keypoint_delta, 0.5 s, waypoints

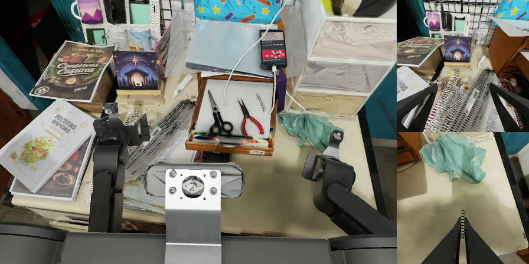R 309 733 318, 17 87 46, 93 0 -36, 6. L -235 656 456, 3 36 93, 100 -3 -2, 99. Camera 841, -4 85 52, 100 4 0

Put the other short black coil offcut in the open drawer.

R503496499504500499496500503
